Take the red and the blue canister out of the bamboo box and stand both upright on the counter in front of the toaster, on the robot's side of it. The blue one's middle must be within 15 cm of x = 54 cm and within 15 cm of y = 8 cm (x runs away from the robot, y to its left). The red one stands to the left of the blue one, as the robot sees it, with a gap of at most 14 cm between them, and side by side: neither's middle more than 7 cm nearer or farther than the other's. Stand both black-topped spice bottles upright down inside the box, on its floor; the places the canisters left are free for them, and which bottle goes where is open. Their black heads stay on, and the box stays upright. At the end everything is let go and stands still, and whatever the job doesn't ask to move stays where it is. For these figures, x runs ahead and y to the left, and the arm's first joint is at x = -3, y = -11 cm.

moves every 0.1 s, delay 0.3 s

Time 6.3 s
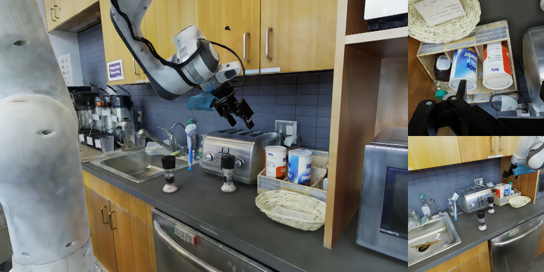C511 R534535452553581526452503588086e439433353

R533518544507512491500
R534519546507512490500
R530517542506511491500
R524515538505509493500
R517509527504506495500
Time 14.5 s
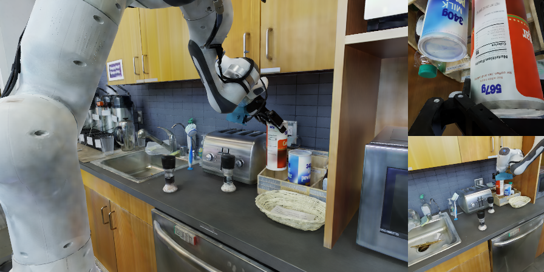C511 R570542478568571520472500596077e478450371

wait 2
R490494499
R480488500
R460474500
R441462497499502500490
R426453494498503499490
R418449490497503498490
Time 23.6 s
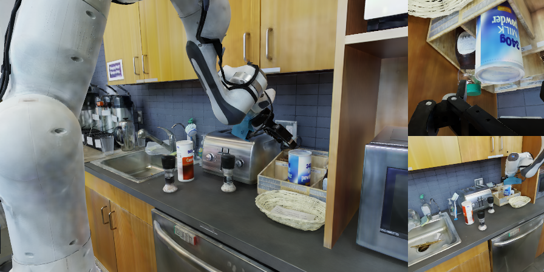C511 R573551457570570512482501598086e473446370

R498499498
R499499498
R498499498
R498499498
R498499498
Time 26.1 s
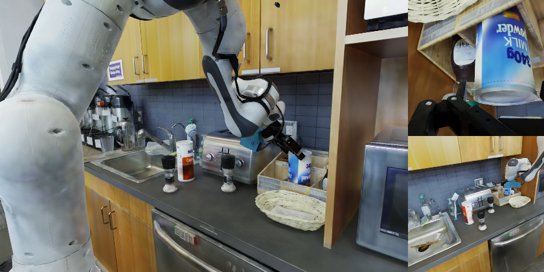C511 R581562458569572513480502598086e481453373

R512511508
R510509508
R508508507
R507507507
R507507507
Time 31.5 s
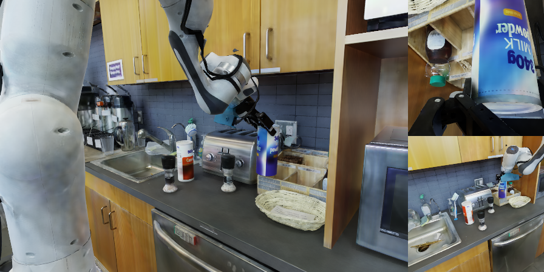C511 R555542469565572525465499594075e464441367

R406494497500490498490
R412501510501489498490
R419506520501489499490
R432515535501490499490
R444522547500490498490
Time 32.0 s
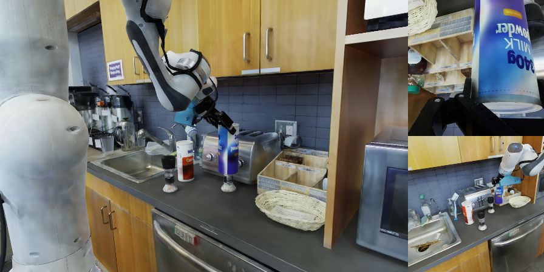C511 R519541473561572534451500587075e448435361

R456531558500490498490
R465539568500490499490
R477549561500493500490
R485557551501495501490
R493553533
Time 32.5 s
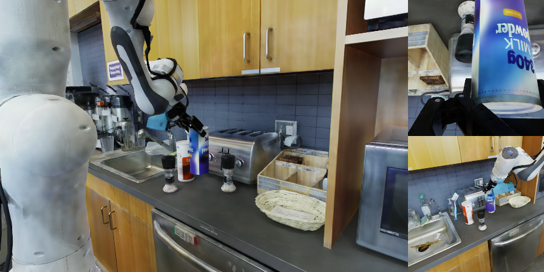C511 R494546488556571543438500579075e447437366

R498546521
R501533512
R502522507
R501510504
R501503502
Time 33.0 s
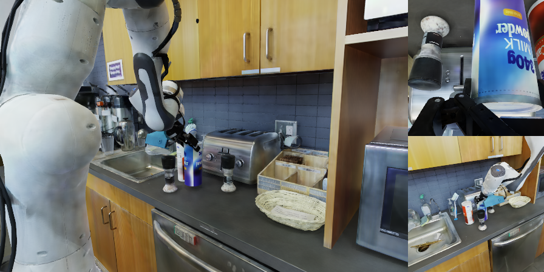C511 R488564502551572546433500575075e458446382

hold
R500502499
R500502499
R500502499
R500502499
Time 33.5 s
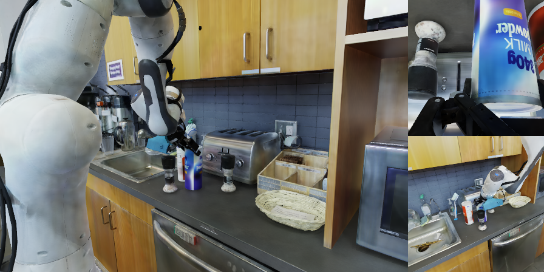C511 R488568503551572547433499574075e461448385

R500502499
R501502498
R501502498
R500502498
R500502498
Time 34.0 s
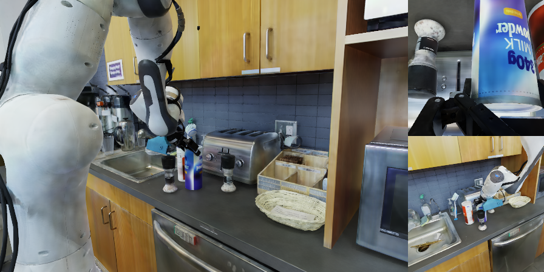C511 R488568504553571547434500575075e460448386

R500502498499500500514
R500502498499500500511
R500501498499500500511
R500501498499500500506
R499489497
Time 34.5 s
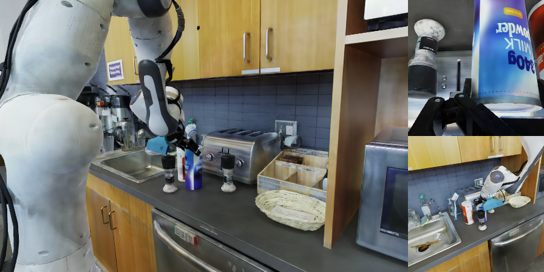C511 R488568504553570547434499575078e460449386

R498478495
R494466492
R490456489
R476451482
R464451476499499499500
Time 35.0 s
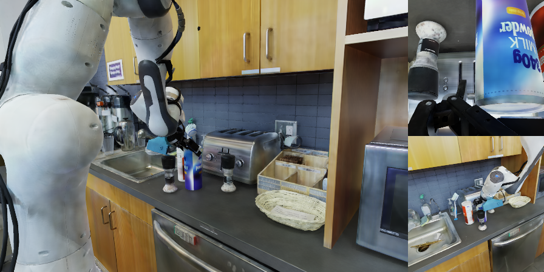C511 R489568503553571547435499576086e459448385

R450465474498509500500
R441478475497519502500
R435494478496526502500
R431505484496529503500
R438510489497528504500
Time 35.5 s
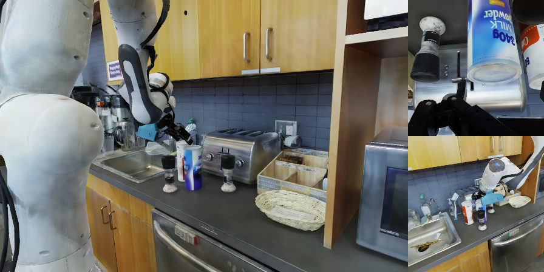C511 R479555500554572544439497579086e451442378

R445514496497527505500
R460514502498521505500
R472513505498517504500
R484510506498511504500
R492505505498507503500
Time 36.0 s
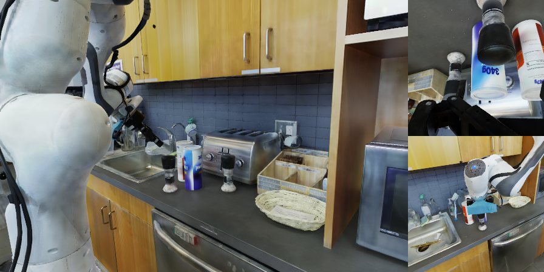C511 R455555493563574522469499595086e443442382

R496502504499504502500
R497499502499502502500
R496498501
R496497501
R497498500
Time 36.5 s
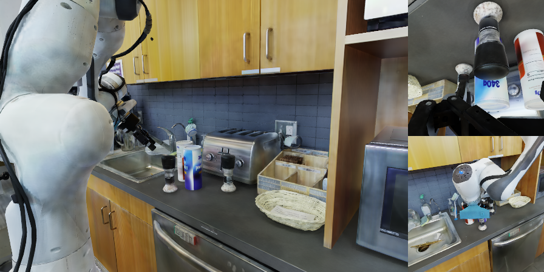C511 R450559494564576514479499598086e443446388

R498499500
hold
hold
hold
hold
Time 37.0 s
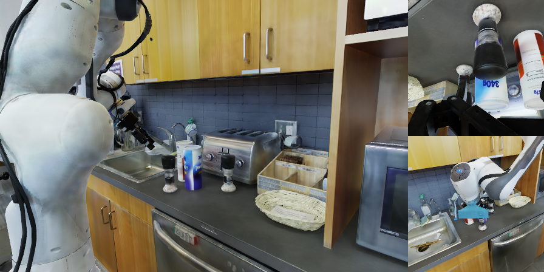C511 R449558494563576513480499598086e443446389

hold
hold
hold
hold
hold
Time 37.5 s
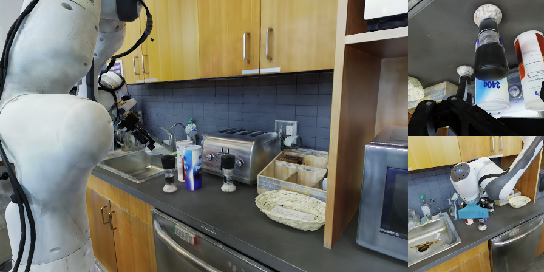C511 R449558494563577513480500598086e444447389

hold
R510510502
R520521504
R522524504
R526530506
R527533507
R526532508
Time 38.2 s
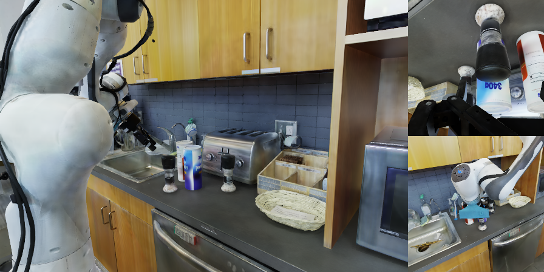C511 R452560494563577511481501598086e444447390

R523530508
R518524507503500500500
R513519507504500500500
R508513506504500499500
R505509505504500499500
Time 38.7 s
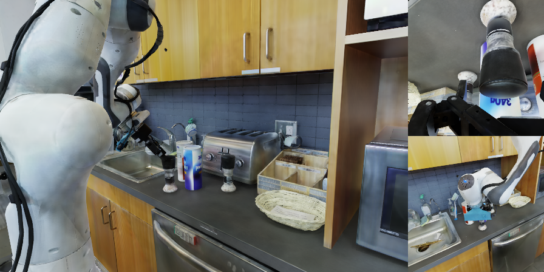C511 R461571495563577510480503598086e449451394

R503505505504500499500
R502503505504500499500
R502502505504500499500
R501502505504500499500
R501503503504500500460
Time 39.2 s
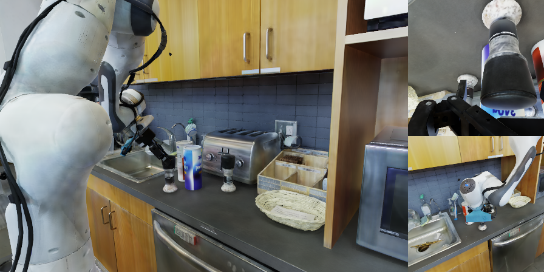C511 R464575495563577510480504598086e450453396

R500503501502500500460
R499502499501500500460
R499500498500500499460
R498499498500500499460
R499499498500500500460
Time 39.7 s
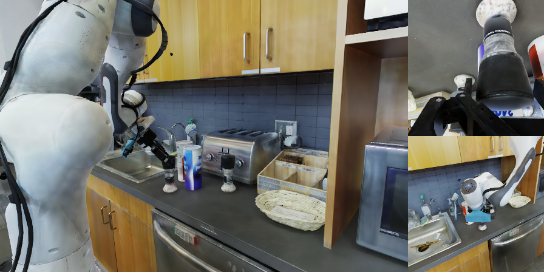C511 R465576496563577512480500598069e450453396

R500491497500500500460
R500483497500500500460
R501468497
R500453497
R500444496
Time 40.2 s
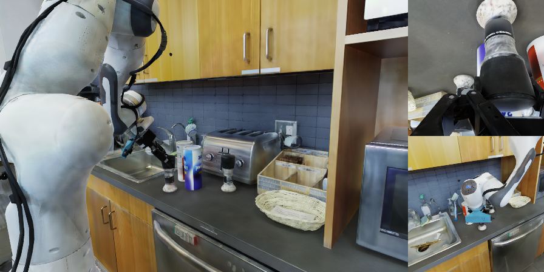C511 R464576497563577513480500598056e450453396

R500441495
R501455493
R502471491497499499490
R503484490496500499490
R503491490496500499490
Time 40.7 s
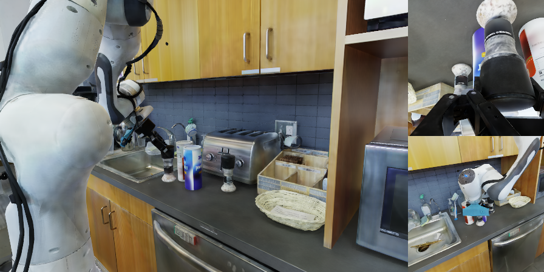C511 R464564498562577515481497598056e448449391

R503492491496500499490
R503491493496500499490
R503491495497499500490
R502492497
R502494498
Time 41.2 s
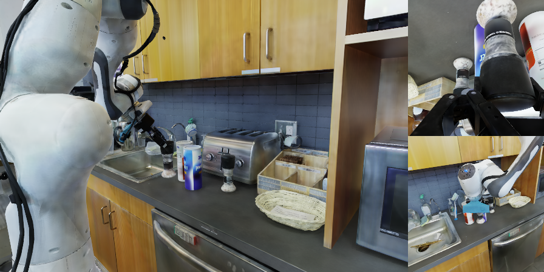C511 R464560497563576514481498598056e446447389

R501498498
hold
R499502499
hold
hold
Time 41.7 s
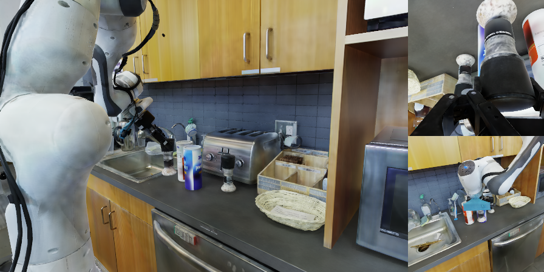C511 R465557496563577513480500598056e447446387

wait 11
R504500491
R508500480
R524499461
R538497444
R557493441
R570489443
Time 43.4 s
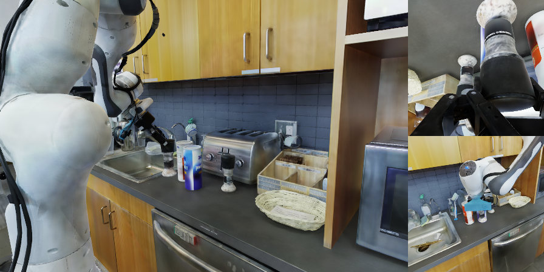C511 R465558494563577513480501598056e446445385

R579485456
R583484467
R584484477500497498490
R584486483499497499490
R583488486499497499490
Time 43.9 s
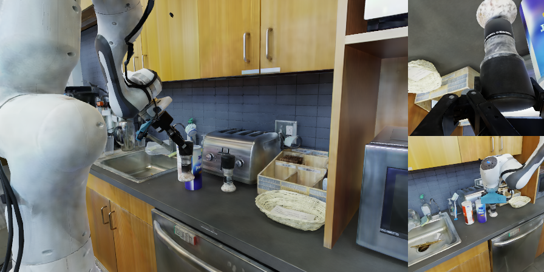C511 R488557477562578511483499598056e447439373

R583488489499497499490
R584488493500496499490
R585489495500496499490
R586492497499496499490
R587494498499497499490
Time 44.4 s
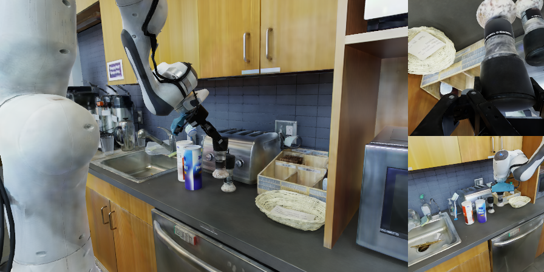C511 R520551469562577511483499599056e452438368

R587496499499497499490
R588497500499497500490
R588498500499497500490
R589498500499497501490
R583503502499497501490
